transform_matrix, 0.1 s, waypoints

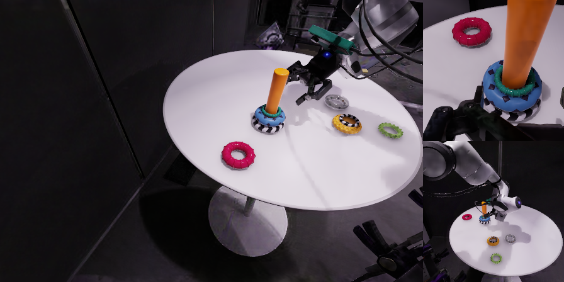R 663 84 99, 0 82 -57, 100 -1 -1, 88. Camera 274 526 464, 62 -29 -73, -42 -91 1
matrix: 0.008 1.000 0.001 0.663 0.574 -0.005 0.819 0.084 0.819 -0.006 -0.574 0.099; gripper: 0.088

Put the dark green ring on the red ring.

matrix: 0.005 1.000 0.002 0.662 0.579 -0.004 0.816 0.086 0.816 -0.002 -0.579 0.100
